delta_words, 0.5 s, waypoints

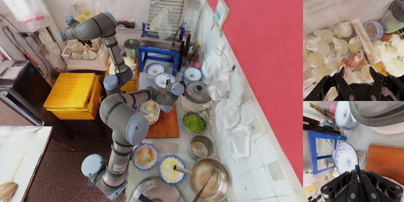R 125 914 787, -11 73 67, 12 68 -72, 4. L -635 916 1336, 12 97 23, 90 -1 -43, 84. Camera 1091, 0 81 58, 100 0 0

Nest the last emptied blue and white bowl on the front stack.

R left 5 up 11 away 9 tipaway 0 close 3 L right 0 tipaway 0 close 1
